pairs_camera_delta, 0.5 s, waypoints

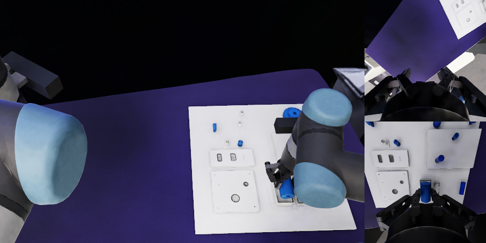R 250 146 809, 0 59 80, 100 -2 1, 30. L -250 62 558, -2 58 81, 85 44 -29, 85. Camera 803, 0 -59 -81

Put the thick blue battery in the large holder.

R: position x=+0 y=+3 z=+5 rotation rx=-2.6 ry=+0.0 rz=-0.3 grip=-10 | L: position x=+0 y=+0 z=+0
